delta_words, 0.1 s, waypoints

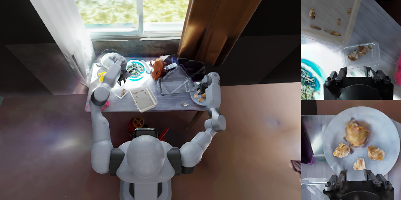R 465 1243 767, -7 98 17, 8 17 -98, 41. L -219 1190 811, -8 100 4, -72 -3 -69, 43. Camera 1317, 2 88 48, 100 -2 0

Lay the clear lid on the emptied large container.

R left 18 up 27 away 16 tipaway 5 tipright 1 open 14 L right 0 tipaway 0 close 1
